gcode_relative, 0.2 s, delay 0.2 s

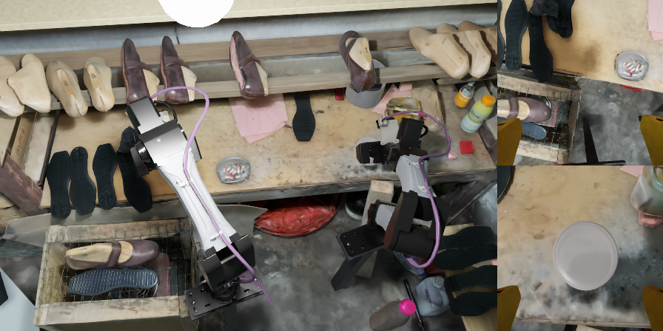R 225 -345 98, 63 -15 -76, -23 -97 0, 93. L 270 266 320, 47 -3 -88, -3 -100 2, 93. Camera -264 261 1104, 49 -18 -86, -35 -94 0

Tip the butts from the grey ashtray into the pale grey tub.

T1 G91 G1 X1.1 Y-1.7 Z-6.1
